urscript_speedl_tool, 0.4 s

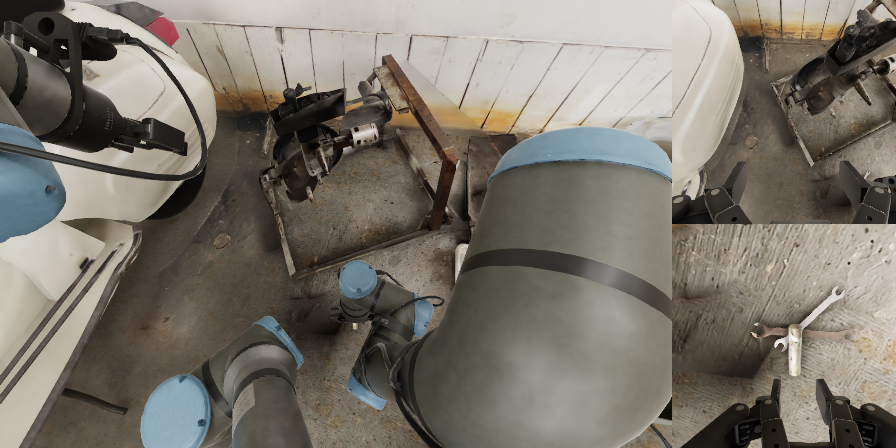R 11 858 167, 0 100 -6, 100 0 2, 37. L -305 323 335, 4 87 49, 99 2 -11, 88. Camera 939, -5 87 50, 100 5 0

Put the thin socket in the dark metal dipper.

speedl(in_tool([0.001, 0.001, 0.048, 0.00, 0.00, 0.00]), a=5) # right
rq_move(148) # right
speedl(in_tool([0.000, 0.000, 0.000, 0.00, 0.00, 0.00]), a=5) # left
rq_move(0) # left
